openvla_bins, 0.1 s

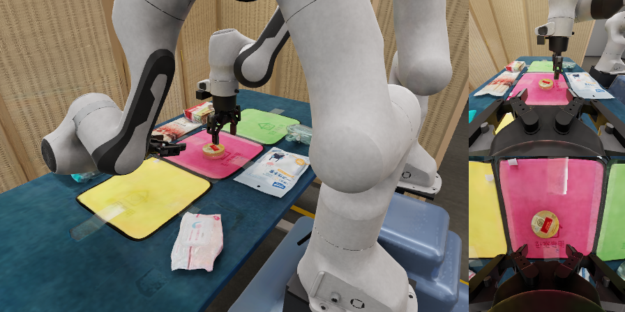R -32 -61 976, -1 87 50, 60 -40 69, 85. L -178 -39 839, 56 -12 82, 81 28 -51, 85. Camera 520, 0 -86 -50

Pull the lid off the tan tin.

128 128 128 128 128 128 255 128 128 128 128 128 128 255
